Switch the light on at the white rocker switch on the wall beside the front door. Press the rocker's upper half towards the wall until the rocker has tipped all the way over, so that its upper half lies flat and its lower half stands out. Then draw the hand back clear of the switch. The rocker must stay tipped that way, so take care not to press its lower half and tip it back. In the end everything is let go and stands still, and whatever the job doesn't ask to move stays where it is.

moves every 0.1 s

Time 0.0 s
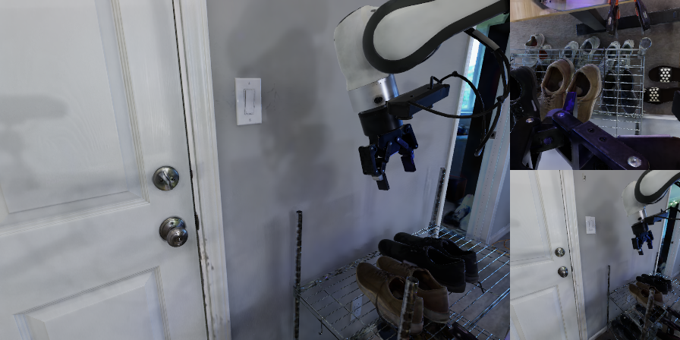C516 R580547384533594493417525450088e645460311

R488492507504499504460
R475484513507498507460
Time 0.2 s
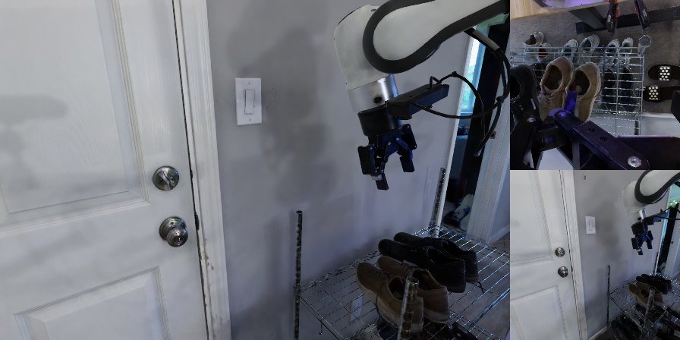C516 R579547385532594494417525450086e645460311

R458472522513497512460
R446462527516497515460
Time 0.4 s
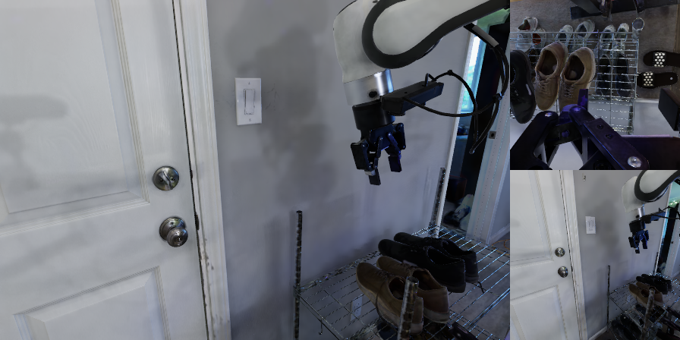C516 R572544388525597501416522450063e645460311

R439456531519496517460
R438453532519496518460
